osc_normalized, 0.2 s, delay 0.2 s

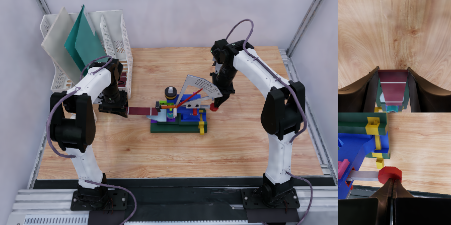R 335 -134 132, 1 14 -99, -2 -99 -14, 0. L 337 237 80, 1 8 -100, 100 0 1, 35. Camera -200 51 920, 53 0 -85, -1 -100 -1

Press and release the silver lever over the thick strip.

[0.000, 0.000, 0.000, 0.000, 0.000, 0.000, 1.00, -0.001, -0.003, -0.003, 0.000, 0.000, 0.000, 1.00]
